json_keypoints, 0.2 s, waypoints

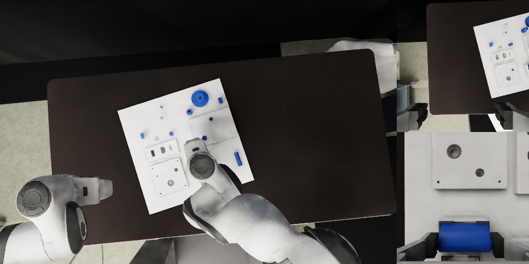R 402 11 44, -1 0 -100, 98 22 -2, 57. L 380 350 292, 2 1 -100, -3 -100 -2, 78. Camera 402 23 1285, 10 -1 -99, -10 -99 0
{"right": {"points": [404.0, 11.4, 163.8, 364.5, 2.7, 44.4, 439.9, 19.5, 43.2]}, "left": {"points": [377.8, 348.4, 412.2, 378.4, 301.2, 291.5, 381.0, 399.2, 293.0]}}

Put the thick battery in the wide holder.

{"right": {"points": [403.2, 11.9, 158.9, 369.9, 4.9, 39.0, 435.6, 19.5, 38.8]}, "left": {"points": [377.8, 348.4, 412.1, 378.4, 301.2, 291.3, 381.1, 399.2, 292.9]}}
